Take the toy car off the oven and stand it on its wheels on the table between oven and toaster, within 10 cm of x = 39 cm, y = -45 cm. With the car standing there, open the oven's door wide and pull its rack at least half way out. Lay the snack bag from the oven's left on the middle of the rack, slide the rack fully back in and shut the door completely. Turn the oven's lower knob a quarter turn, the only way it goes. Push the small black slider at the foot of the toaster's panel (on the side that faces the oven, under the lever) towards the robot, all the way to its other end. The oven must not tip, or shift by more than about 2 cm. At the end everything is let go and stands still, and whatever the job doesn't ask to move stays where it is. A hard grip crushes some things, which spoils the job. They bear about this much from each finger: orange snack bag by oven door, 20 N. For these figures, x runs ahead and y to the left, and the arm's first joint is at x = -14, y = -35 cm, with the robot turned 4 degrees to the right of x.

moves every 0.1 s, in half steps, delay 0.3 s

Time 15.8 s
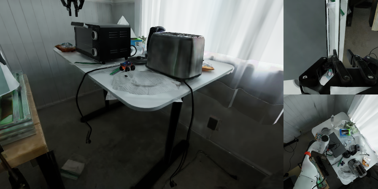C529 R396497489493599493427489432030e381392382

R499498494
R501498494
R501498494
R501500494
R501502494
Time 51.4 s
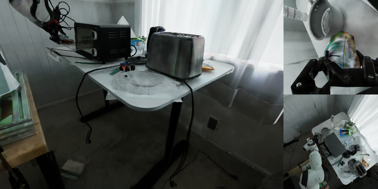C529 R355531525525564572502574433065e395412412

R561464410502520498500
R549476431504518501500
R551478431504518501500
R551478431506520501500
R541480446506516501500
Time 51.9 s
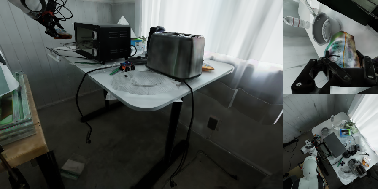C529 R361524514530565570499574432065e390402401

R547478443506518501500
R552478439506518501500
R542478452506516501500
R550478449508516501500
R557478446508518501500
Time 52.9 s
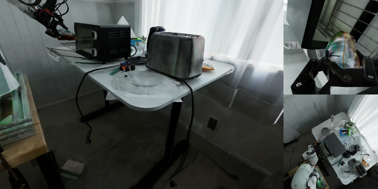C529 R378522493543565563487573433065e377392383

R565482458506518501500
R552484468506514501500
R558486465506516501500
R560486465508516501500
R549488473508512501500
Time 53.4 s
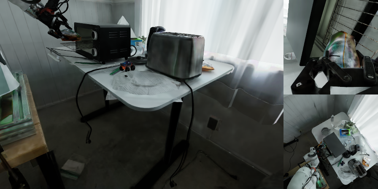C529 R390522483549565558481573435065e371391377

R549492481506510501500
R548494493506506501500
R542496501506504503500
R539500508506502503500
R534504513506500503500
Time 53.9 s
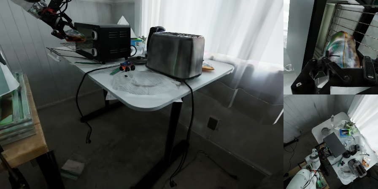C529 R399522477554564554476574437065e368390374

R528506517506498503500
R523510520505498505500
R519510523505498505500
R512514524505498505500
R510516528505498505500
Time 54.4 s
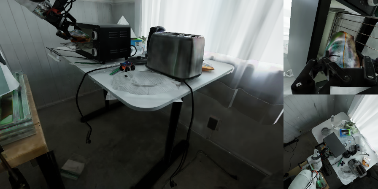C529 R406522476556563554476574437065e370390374

R509518530506498503500
R509516530508498503500
R508512530508498503511
R506506527508498503511
R506502527508498501509
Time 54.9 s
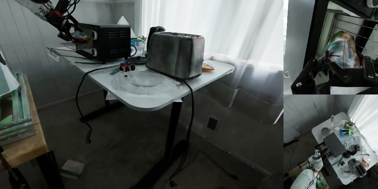C529 R407525475555564553476573437065e372390376

R506500527508498501500
R506498527506500501500
R504502523
R503502517
R501504508
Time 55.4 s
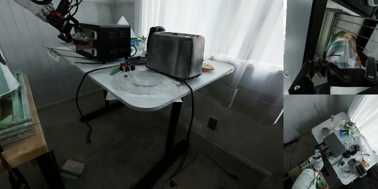C529 R408525477554564555476574438076e374391377

hold
hold
hold
R500496498
R500496498
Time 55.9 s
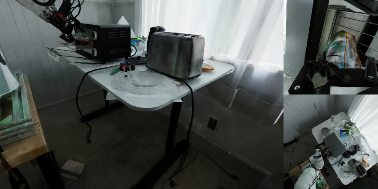C529 R408526479554564555475575439076e377391379

R500496498
R500496498
R500496498
R500496498
R500496498
R500496498
R500496498
R500496498
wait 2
R499500496
R497502495
R497502495
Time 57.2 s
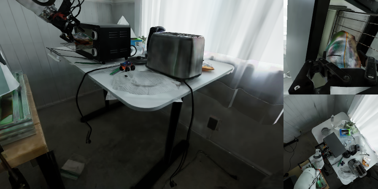C529 R409526479554563555475575439076e377391379

R486490488
R477476478
R461458464
R451442452
R442450446506506499490
R436464443510512500490
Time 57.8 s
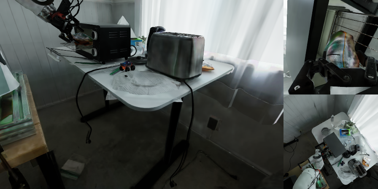C529 R407525477553564555474574438076e372391376

R435500447516522502477
R434530453521530505485
R439552460523536508471
R439568466525538510481
R443570475520534511475
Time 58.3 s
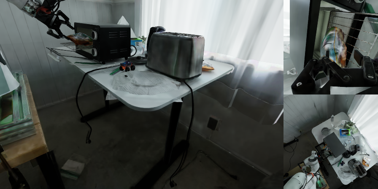C529 R395521468557562554468577445053e359390367

R446570481516530513482
R459556492508520513492
R470542499502514512500
R479526507500508510500
R484516510501506506500
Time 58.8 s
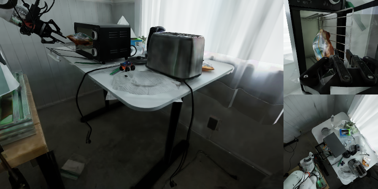C529 R388529462566555551459584463025e362391372

R486510510501504506500
R486508510501504504500
R487508508
R491506505
R494506501
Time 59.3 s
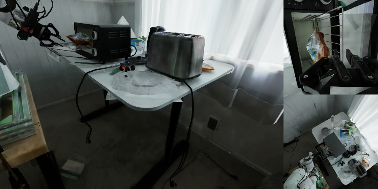C529 R387532462566557550456582465026e367391377

R496502499
hold
hold
R502496498
R504496499
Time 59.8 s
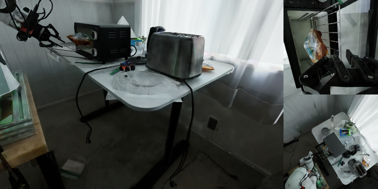C529 R385533463565558549454582465026e370391380

R504496499
R504496499
R504496499
R504496499
R504496499
R512504504
R519514509
R524524514
R524534518
R516536515497498506500
R506532513497498508500
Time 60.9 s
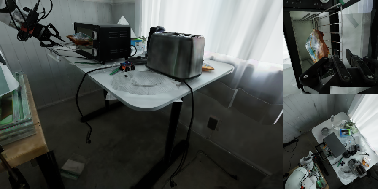C529 R387532463567555550456583467026e371392381

R500526514497498508500
R500518514497498506500
R500516512497498504474
R502514512497498504474
R503514509497498504476
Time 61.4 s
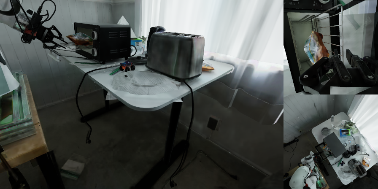C529 R389535464567556549455583466026e375393384

R501512506497500504486
R503506507500500502495
R498506502500500502495
R494506499498498502495
R492506497
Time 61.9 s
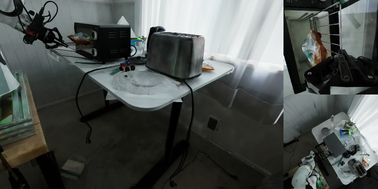C529 R390536466566557549455582466005e377393386

R492506497
R492506497
R492506497
R492506497
R492506497
R492506497
R492506497
R492506497
R492506497
R492506497
R492506497
R492506497
R492506497
R492506497
R492506497
R492506497
R505506509
R519506521
R535506536
R549506548
R556506553
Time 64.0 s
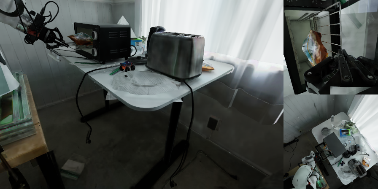C529 R391536467566557550455582466005e379394387

R558506556
R558506556
R554506553
R539506538
R532506531
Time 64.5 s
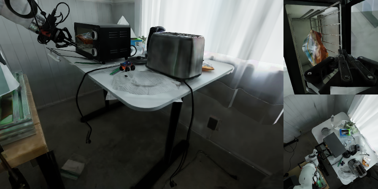C529 R401536476566556550455583466005e386396391

R526506526
R523506524
R516506517
R514506514
R510506512
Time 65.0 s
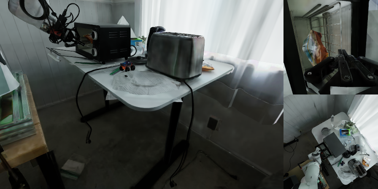C529 R408536482566556550455583466005e392398393

R510506512
R510506512
R514506516
R519506519
R521506522
R521506522
R521506522
R521506522
R521506522
R521506522
R521506522
R521506522
R521506522
R521506522
R521506522
R521506522
R521506522
R521506522
R516506517
R509506509
R509506509497500504521
R509506509497500504521
R509506509497500504520
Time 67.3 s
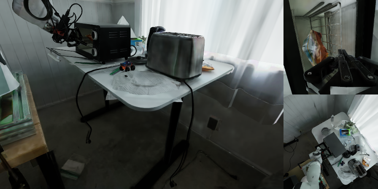C529 R410536484566556550455583466005e394399394

R505500509498498502511
R499494508
R497488506
R498490502
R500490500
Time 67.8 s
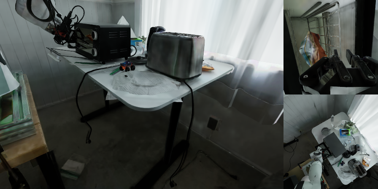C529 R411538485565558549453582466026e396400395

R500490498
R501490496
R501490496
R501492496
R488482484
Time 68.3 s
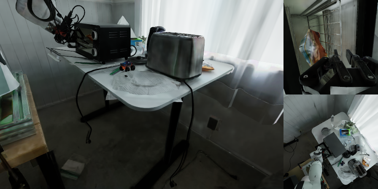C529 R411538486565558549454581465026e396400395

R474474472
R449456450
R428438432
R397438411
R376442398503502494500
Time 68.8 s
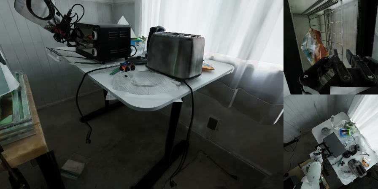C529 R408535484564559550453581464026e390398391

R360458389503500492500
R356468388503500492500
R354488396503496494485
R355504404503494496485
R369534419502492500478
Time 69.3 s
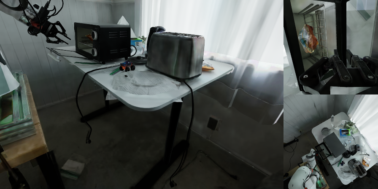C529 R386530471562562549452579462026e372392380

R382560429500494502487
R421596451499498504489
R446630467495502507500
R471650489492506511500
R490666498488510512500
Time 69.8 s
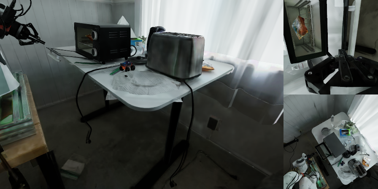C529 R361531455560558555459582460001e361392374

R510640512488510510500
R524602528493508507500
R531564537497506504500
R532536541
R522520530
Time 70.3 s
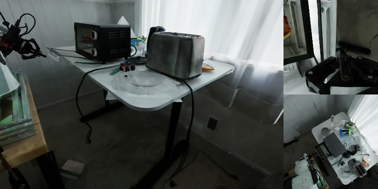C529 R361553455558562553455578457000e380405407

R510514516
R499514506
R496514501
R496514501
R496512499
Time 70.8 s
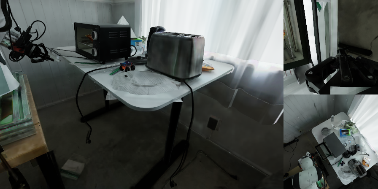C529 R365556461558562553454578458000e385410413

R500510500
R500506500
hold
hold
hold
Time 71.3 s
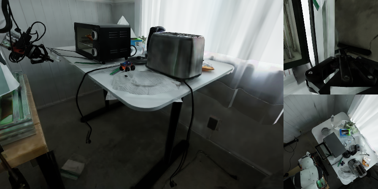C529 R365558460558562552454578458000e385411414

R502496500
R502496500
R502496500
R502496500
R502496500
R502496500
R502496500
R504478501
R504458503
R508426503
R508400501
R518380503
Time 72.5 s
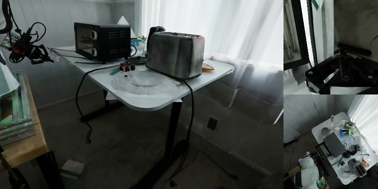C529 R365557461558562553454579459000e385410412

R529366511501498494500
R541360521503498492500
R549360526506498491500
R557364535508498489500
R565366540508498487500
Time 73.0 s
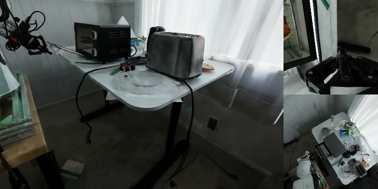C529 R365545463556566550450575457000e381400398

R571374548508500487500
R577384553507502491500
R578398557505502493500
R578412559
R572430560
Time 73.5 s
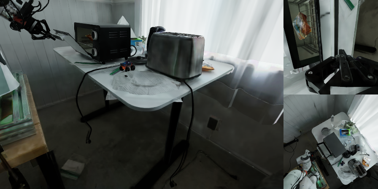C529 R374523470557563552453577457000e360391370

R562446558
R550460552
R532474541
R525484536
R517492535497496506500
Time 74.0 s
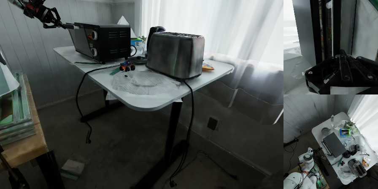C529 R388511479560560552455580459000e357391364

R515496535497496506500
R513498532497496506500
R509500530497496506500
R508502530499496506500
R508502530499496506500
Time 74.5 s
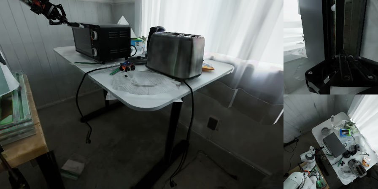C529 R393508483561560552456580460000e358390365

R508502530499498506500
R506504527499498506500
R501504522499498506500
R497504520497498506500
R495506517497498506500
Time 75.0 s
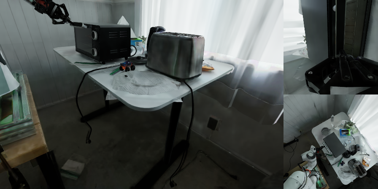C529 R395507485561560552456580459000e360390367

R494506515497496506500
R494506513497498506500
R494506511
R494504509
R499504506
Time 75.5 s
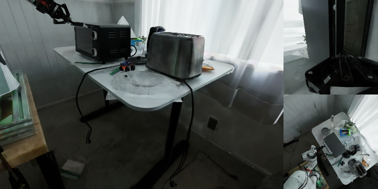C529 R396507487560561552455580459000e362390369

hold
hold
hold
hold
hold
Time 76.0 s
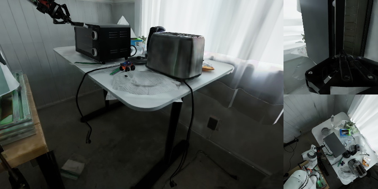C529 R395508488558562553455579458000e362390369

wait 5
R494502485
R485502469
R492518434503512496514
R502532397508526489510
R534552372512544478524
R561562358517560466515
R582570363518570460527
R591582375516574460518
R591592397512576461519e734590725
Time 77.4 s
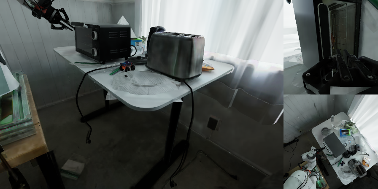C529 R399515475570557544454582466022e365391373

R563584431506558477510e706590696
R563598445502560474508e689636712
R562602451499560469506
R568596454496562461505
R552578466494552463507
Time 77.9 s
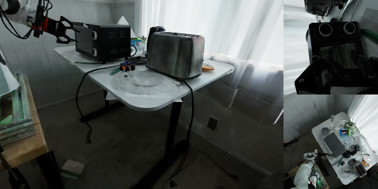C529 R414523457592535517466593488048e383397391

R536558475495542469500
R512526486497528477500
R497498493501516484500
R486478498504508486500
R484468499504502488500
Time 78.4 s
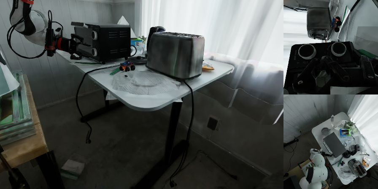C529 R428540450597520485479597492056e403421418

R484468498504502488500
R485468496504500488500
R488474498506500491500
R494480499503500494500
R500486498
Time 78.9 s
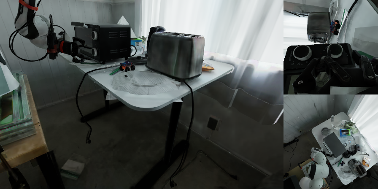C529 R427541449597516479482598492056e404427422

R506490499
R506494499
R504498499
hold
R498504498
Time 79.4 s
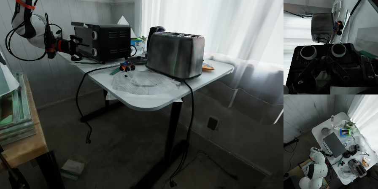C529 R426539449597513479486599494056e401426422

R498506498
R498506498
R500504498
R500504500
R500504500
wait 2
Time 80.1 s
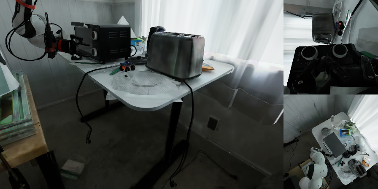C529 R426538449597513479486599493056e401426422

hold
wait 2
R512502498
R523502497
R531502497
R535502499
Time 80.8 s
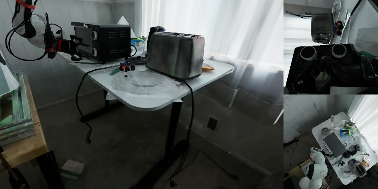C529 R427539449597513479485599493056e402426422

R532502501
R528502504500494498500
R525502506500494498500
R523502508500494498500
R525502508502494498500
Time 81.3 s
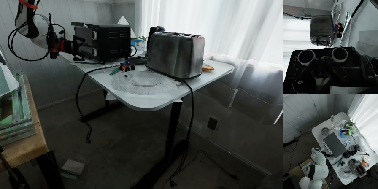C529 R431540447596514477484599493056e403425420

R523502508502494498500
R517502509500494498500
R513500508500494498500
R509500509500494498500
R506500511500494500500
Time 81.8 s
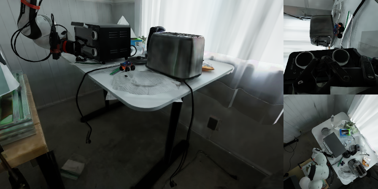C529 R434540446596514477484599494056e405425420

R506500511500494498464
R507500509500494500464
R503500505500496500466
R502500502500498500476
R502502502500500500478
